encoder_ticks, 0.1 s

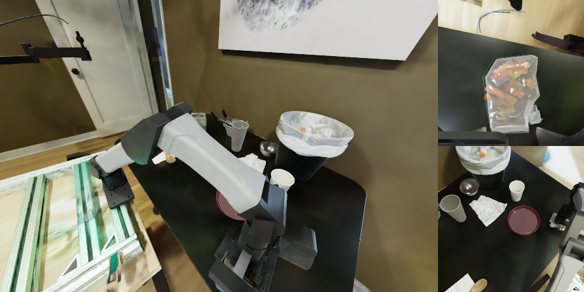R joints -65 146 118 -63 5 100, 231 -427 47, -8 -2 -100, -26 97 0, 74. Camera 34 -481 514, 57 60 -56, 76 -65 6
1308,3705,3385,1332,2103,3186,74

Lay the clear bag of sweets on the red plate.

1299,3718,3363,1358,2103,3183,74
